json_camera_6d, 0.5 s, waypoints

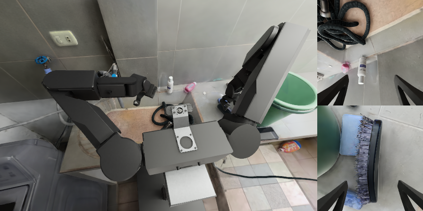R 476 7 846, 18 73 66, -90 39 -19, 82. L -62 -76 750, 18 22 96, -91 -34 25, 74. Base. Camera 781, 0 -59 -81
{"right": {"position": [0.476, 0.007, 0.846], "rotation": [0.395, 0.559, -0.729, -0.901, 0.392, -0.187], "gripper": 0.082}, "left": {"position": [-0.062, -0.076, 0.750], "rotation": [-0.379, 0.915, -0.139, -0.908, -0.338, 0.249], "gripper": 0.074}, "base": [0.000, 0.000, 0.000]}

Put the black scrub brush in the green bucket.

{"right": {"position": [0.489, 0.052, 0.888], "rotation": [0.391, 0.551, -0.737, -0.905, 0.375, -0.200], "gripper": 0.082}, "left": {"position": [-0.062, -0.075, 0.750], "rotation": [-0.378, 0.915, -0.141, -0.908, -0.336, 0.250], "gripper": 0.074}, "base": [0.000, 0.000, 0.000]}
